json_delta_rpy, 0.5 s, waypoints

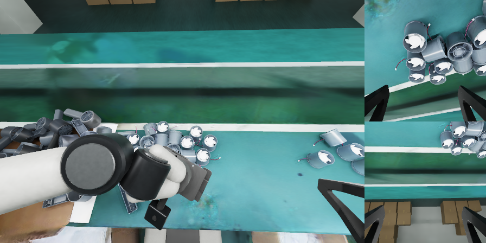R 279 -241 388, 58 6 -81, -4 100 5, 89. L 337 -19 194, 30 -15 -94, 48 88 1, 78. Camera 259 -25 581, 50 4 -87, 2 -100 -3

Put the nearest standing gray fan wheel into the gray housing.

{"left": {"position": {"x": 8.6, "y": -35.7, "z": -73.5}, "rotation": {"roll": -6.0, "pitch": -9.8, "yaw": 6.4}, "grip": 0.87}}
